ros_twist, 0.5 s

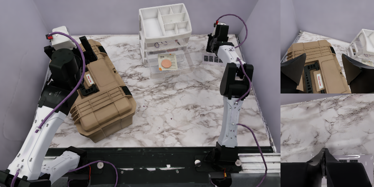R 642 -378 40, 76 -11 -64, -15 -99 0, 0. L 343 264 384, 98 16 -8, 17 -97 19, 87. Camera -165 41 952, 49 -1 -87, -2 -100 0

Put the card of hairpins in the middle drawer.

right_twist: {linear: {x: -0.002, y: 0.008, z: -0.032}, angular: {x: 0.00, y: 0.01, z: 0.00}}
right_gripper: {position: 0.000}
left_twist: {linear: {x: 0.000, y: 0.000, z: 0.000}, angular: {x: 0.00, y: 0.00, z: 0.00}}
left_gripper: {position: 0.087}
